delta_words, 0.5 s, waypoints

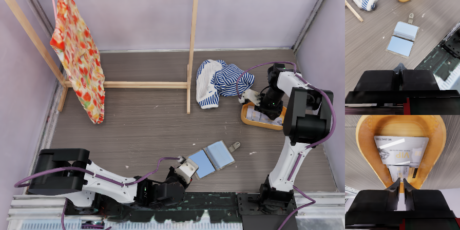R 384 928 519, -2 100 -1, 27 1 96, 10. L 30 902 261, 61 48 63, 72 0 -70, 0. Camera 960, -2 87 50, 100 3 0

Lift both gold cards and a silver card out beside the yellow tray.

R left 2 down 12 near 4 ccw 1 close 1 L left 1 down 1 tipaway 0
